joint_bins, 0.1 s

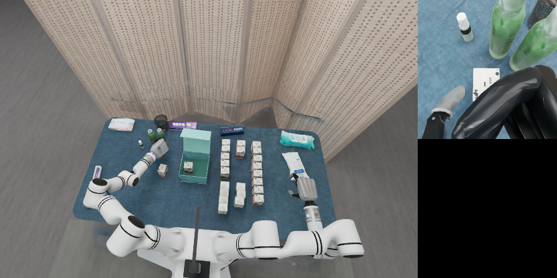R joints 5 -56 -5 -94 91 -92 188, 301 -421 262, 36 58 -73, 89 0 45, 56, tips -23 90 129, -32 141 135, -30 88 80, -45 93 66, -61 88 57. L joints -36 -82 -21 -68 85 34 65, 524 312 117, 38 39 -84, 71 -70 0, 59, tips -4 81 135, 11 136 145, 18 90 83, 33 90 74, 51 91 69. Camera -86 -44 1317, 50 4 -86, 7 -100 0

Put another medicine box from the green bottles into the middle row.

128 128 128 128 128 128 128 140 128 128 128 128 128 128 128 128 128 128 128 128 128 128 128 127 123 130 136 132 131 123 162 128 128 128 128 128 128 128 128 128 128 128 128 128 128 128
